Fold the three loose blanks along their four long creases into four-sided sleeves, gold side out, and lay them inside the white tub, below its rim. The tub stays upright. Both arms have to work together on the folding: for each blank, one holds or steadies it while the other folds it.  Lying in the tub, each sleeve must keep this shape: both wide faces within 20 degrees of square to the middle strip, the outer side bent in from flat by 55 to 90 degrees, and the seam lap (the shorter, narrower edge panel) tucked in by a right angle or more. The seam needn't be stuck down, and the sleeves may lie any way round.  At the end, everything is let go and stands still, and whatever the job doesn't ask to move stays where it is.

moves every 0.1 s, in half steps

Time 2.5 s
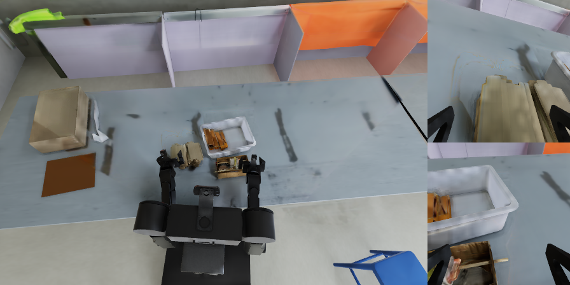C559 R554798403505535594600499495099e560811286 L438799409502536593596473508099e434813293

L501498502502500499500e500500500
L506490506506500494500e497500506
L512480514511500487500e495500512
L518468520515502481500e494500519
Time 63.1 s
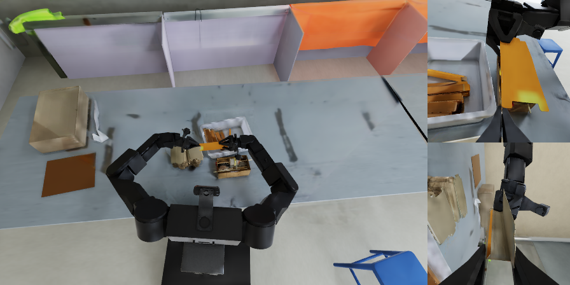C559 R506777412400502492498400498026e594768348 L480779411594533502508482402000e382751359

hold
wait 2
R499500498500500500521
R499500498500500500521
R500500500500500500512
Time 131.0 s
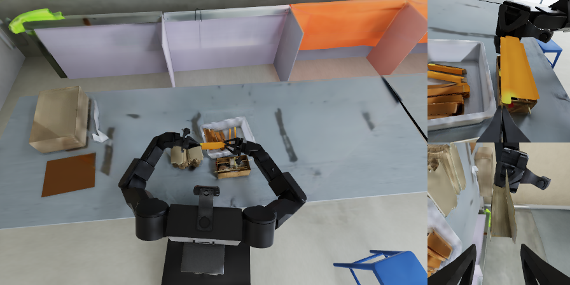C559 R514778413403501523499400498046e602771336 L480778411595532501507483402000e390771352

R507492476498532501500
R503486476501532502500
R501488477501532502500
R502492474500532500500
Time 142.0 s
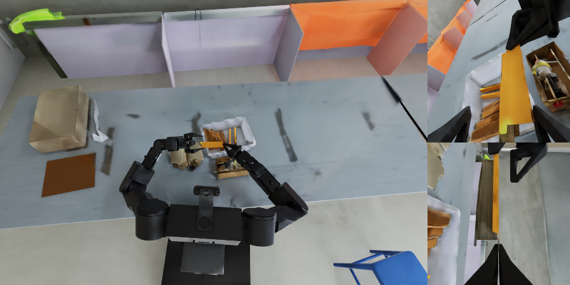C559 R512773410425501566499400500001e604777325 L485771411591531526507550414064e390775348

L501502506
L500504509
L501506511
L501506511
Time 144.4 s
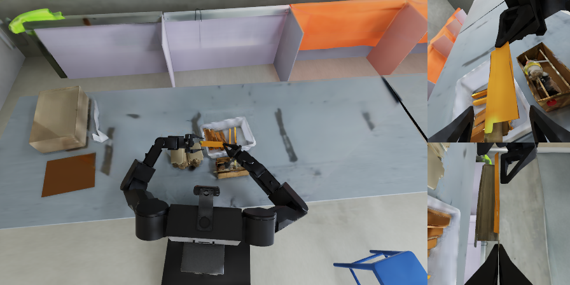C559 R512773410425501566499400500001e604777325 L485776410594530516499549413057e391774350

L503528476481502499500
L504518473466502500500
L501512481460502501500
L497512490459502504500
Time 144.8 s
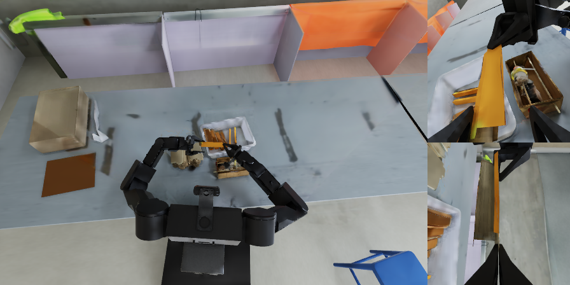C559 R512774410425501566499400501001e604777325 L487777406595531507498528404057e391773351

L494504494462504505500
L486506496463502507500
L483510498463500507500
L484510495463500507500
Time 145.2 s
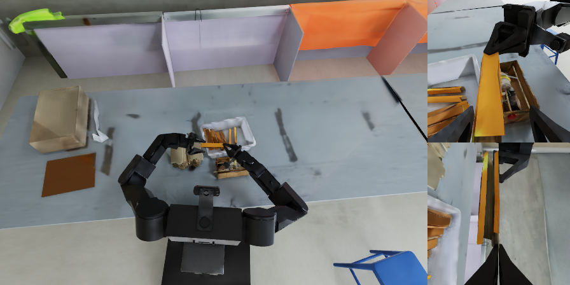C559 R512774410425501566499400501001e604777325 L487774405595532496495501400057e390767356

L485510492472500506500
L485512490483500507500
L486508487490500503500
L488506486
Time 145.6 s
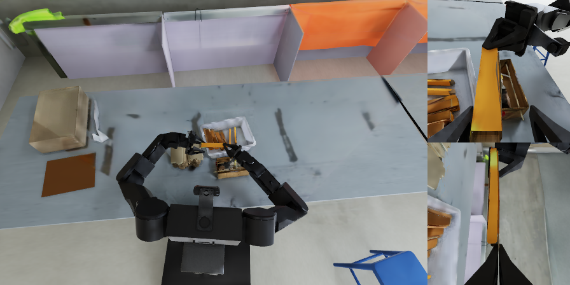C559 R512774410425501566499400501001e604777325 L487776405594534493496490401057e389764357

L490502490
L492500489
L493502499
L494504510
L481502515
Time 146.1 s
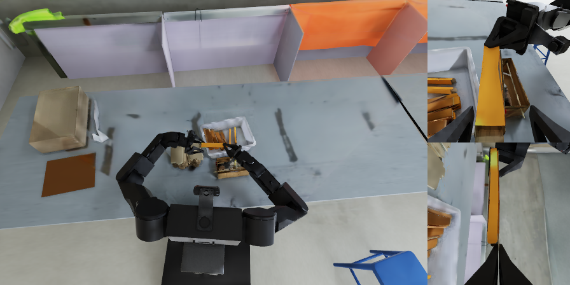C559 R512774410425501566499400501001e604777325 L485776406594534493496490401057e389763357

L472500511
L469500506
L474502503
L471502505498496501495
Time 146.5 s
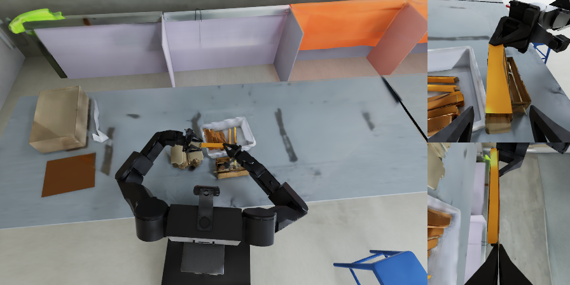C559 R512774410425501566499400501001e604777325 L483775408594534492496490401056e388762358

L473502501498498501495
L471502502
L472500504
L472500504
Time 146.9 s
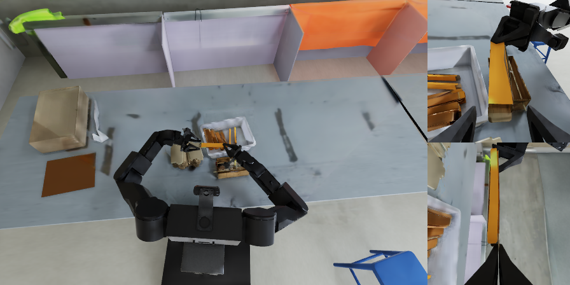C559 R512774410425501566499400501001e604777325 L480775408594534493496490401052e387761357

L471500502
L478502501
L484504500
L489504497
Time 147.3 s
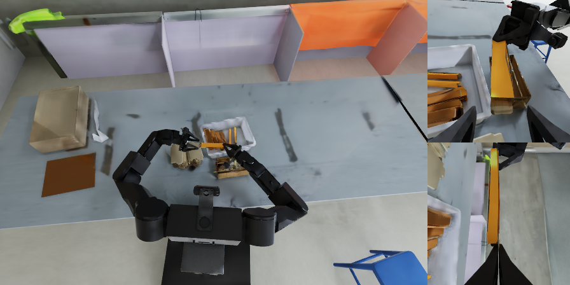C559 R512774410425501566499400501001e604777325 L478774409594534493496490401052e386760357

L489504497
L489504497
L489504497
L489502497
L494502497
L498502496
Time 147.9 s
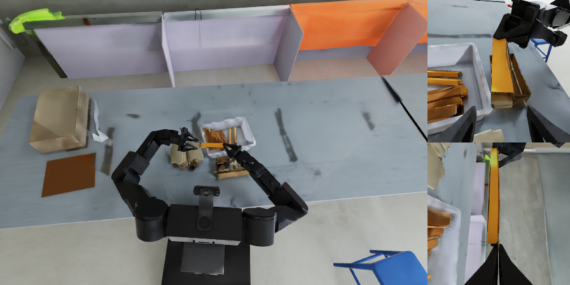C559 R512774410425501566499400501001e604777325 L477775409594534493497489401052e385760356

L503502496
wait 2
L504504498513498500500
L506508499530496500500
L512502493534496495508
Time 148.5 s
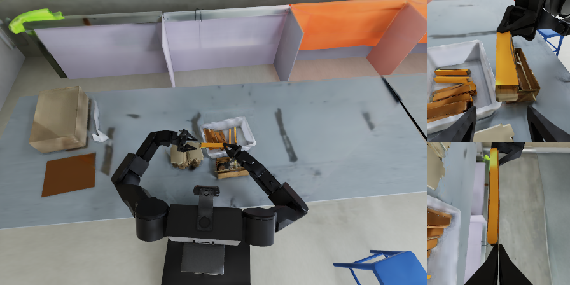C559 R512774410425501566499400501001e604777325 L475777410593537501500503400054e385762354

L519500489536498494508
L533494489524502494505
L537490489510502493500
L527494495504502495500
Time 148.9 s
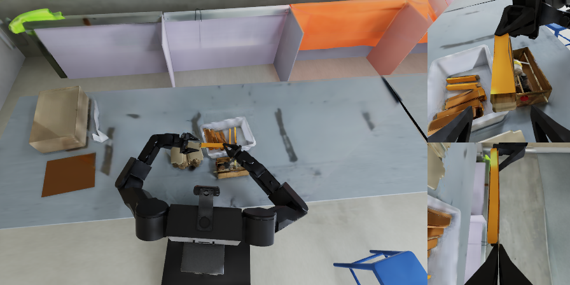C559 R512774410425501566499400501001e604777325 L479777409593535506500516401060e387769351

L522498495505502497500
L521504497
L527500495504502498500
L528500494505502497500
